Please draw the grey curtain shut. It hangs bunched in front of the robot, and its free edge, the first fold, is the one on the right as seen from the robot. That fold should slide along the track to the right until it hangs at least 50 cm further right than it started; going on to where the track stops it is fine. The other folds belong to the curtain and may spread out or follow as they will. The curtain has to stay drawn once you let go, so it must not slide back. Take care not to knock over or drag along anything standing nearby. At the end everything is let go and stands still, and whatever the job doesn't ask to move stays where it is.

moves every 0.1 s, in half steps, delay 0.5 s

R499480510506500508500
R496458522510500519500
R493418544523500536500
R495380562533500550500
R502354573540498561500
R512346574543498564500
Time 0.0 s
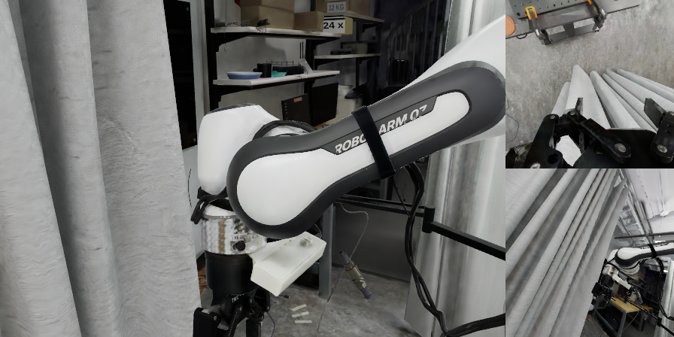C516 R494604363501599486447489416088e605504337

R516350576542498566500
R514356575543498564500
R509362575543498564500
R503364575544498562500
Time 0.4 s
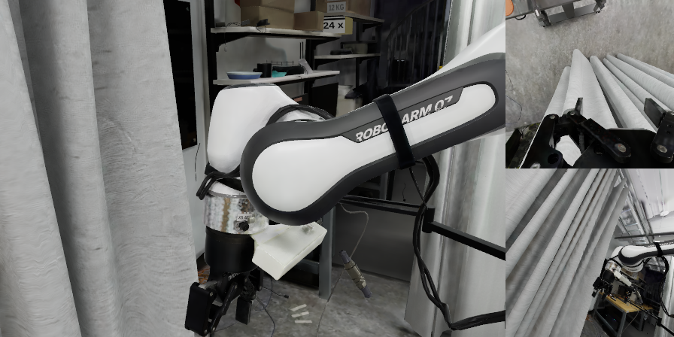C516 R489592370483599497449489415088e613506334

R498366578544498560500
R494366576544500560500
R485368578542500560500
R479370577542500560500
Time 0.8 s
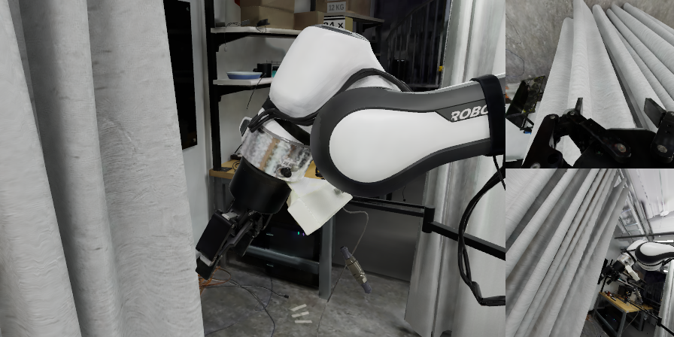C516 R487569381452586516453489412088e629513328

R475388570539500552500
R466406564535500544500
R458438551527500533500
R452458540522498527500
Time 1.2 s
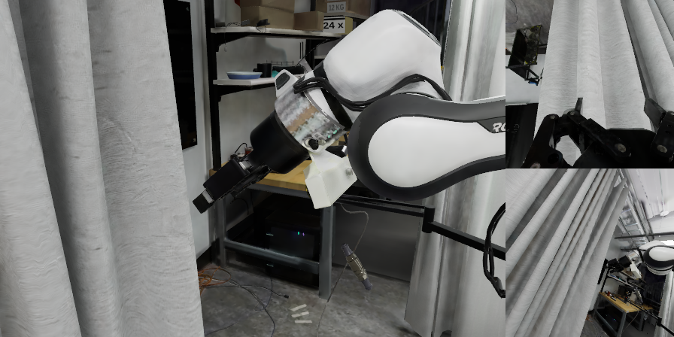C516 R483548393427561531456493411088e635517325

R460478524514498515500
R472486513510498508500
R483486507508498503500
R492480504506498502500
